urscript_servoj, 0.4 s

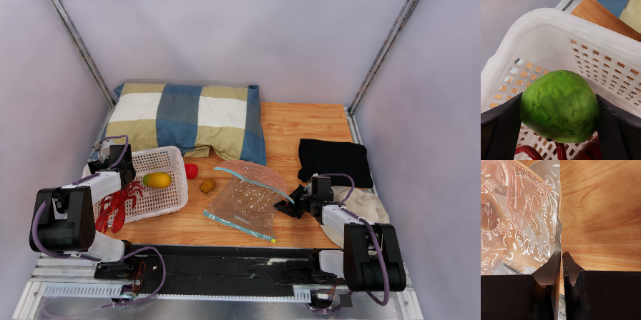R joints 2 72 18 -2 -32 49, 224 -190 36, 46 53 -71, -43 -57 -70, 5. L joints 5 85 36 0 -45 -15, 297 445 76, 40 75 -54, 70 -62 -35, 69. Camera -149 -38 919, 54 -1 -84, 2 -100 2
servoj([0.0293, 1.2626, 0.3168, -0.0374, -0.5536, 0.8591]) # right
rq_move(242) # right
servoj([0.0828, 1.4827, 0.6340, -0.0085, -0.7931, -0.2602]) # left
rq_move(64) # left

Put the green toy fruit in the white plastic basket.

rq_move(255) # right
servoj([0.0785, 1.5233, 0.6017, 0.0708, -0.7751, -0.2737]) # left
rq_move(13) # left
